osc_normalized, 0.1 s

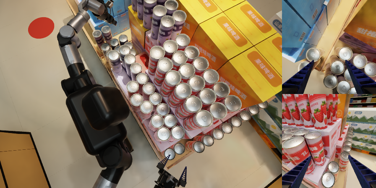R 245 -401 226, 88 40 -24, 42 -91 0, 103. L 369 695 140, 39 22 -89, 50 -87 0, 90. Camera 132 -195 1145, 14 25 -96, 87 -50 0

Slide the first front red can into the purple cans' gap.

[0.000, 0.000, 0.000, 0.000, 0.000, 0.000, -1.00, 0.060, -0.184, 0.190, 0.043, 0.005, -0.223, -0.77]
